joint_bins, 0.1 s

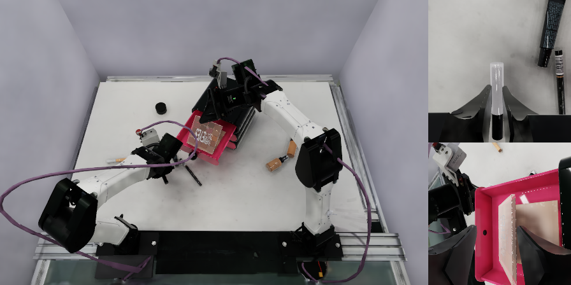R joints 29 116 107 -37 -49 9, 367 44 235, 5 89 -46, 67 -37 -64, 46. L joints -33 79 45 -38 -30 -55, 253 215 74, 51 28 -82, 47 -88 -1, 14. Camera -163 1 959, 51 2 -86, 1 -100 -2

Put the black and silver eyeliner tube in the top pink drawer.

126 135 148 113 127 126 134 128 128 128 128 128 128 0
